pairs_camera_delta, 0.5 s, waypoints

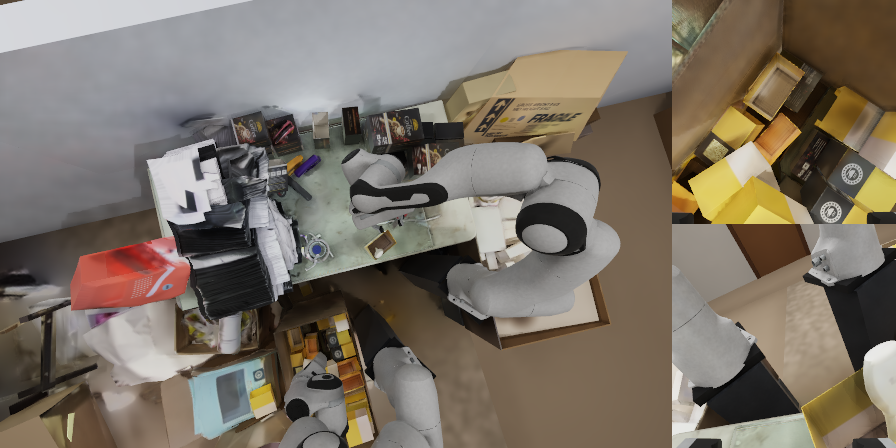R 182 7 971, 50 71 49, -86 32 40, 57. L -110 564 1112, 0 10 100, 64 -77 8, 74. Camera 1137, 1 -9 -100

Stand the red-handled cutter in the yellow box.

R: position x=+50 y=-24 z=+13 rotation rx=+26.3 ry=+0.2 rz=+9.4 grip=+2 | L: position x=-1 y=+0 z=+0 rotation rx=+0.3 ry=-0.5 rz=+0.0 grip=-1
